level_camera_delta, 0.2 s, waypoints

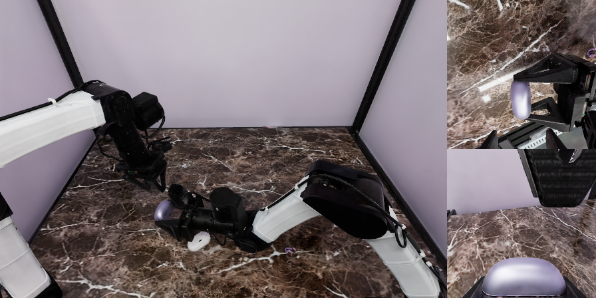R -159 552 398, -96 11 27, 28 0 96, 65. L -178 471 418, 24 97 -8, 91 -25 -32, 44. Camera 651, -1 64 77, 100 1 0

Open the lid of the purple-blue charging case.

R499477512502506508494 L500500500500500500501
